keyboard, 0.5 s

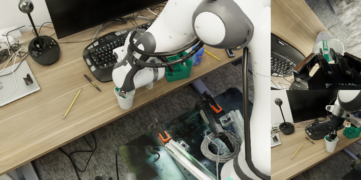R -64 950 696, -22 97 4, -21 0 -98, 31. Camera 1048, -1 80 59, 100 1 0

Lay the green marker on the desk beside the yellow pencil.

> a1 f3 x1
